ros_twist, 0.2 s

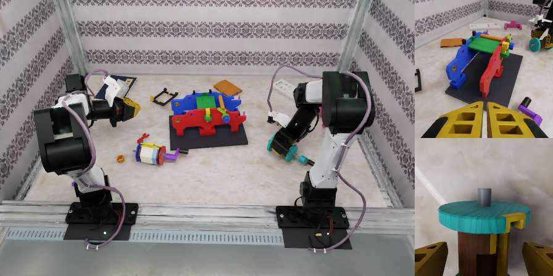R 256 -253 35, 5 29 -96, 76 -64 -15, 64. L 267 225 188, 49 -82 -30, -86 -51 0, 0. Camera -534 -14 820, 73 2 -69, 2 -100 0

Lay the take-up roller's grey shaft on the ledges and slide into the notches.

right_twist: {linear: {x: 0.000, y: -0.003, z: 0.001}, angular: {x: 0.00, y: 0.00, z: 0.00}}
right_gripper: {position: 0.064}
left_twist: {linear: {x: 0.000, y: 0.000, z: 0.000}, angular: {x: 0.00, y: 0.00, z: 0.00}}
left_gripper: {position: 0.000}
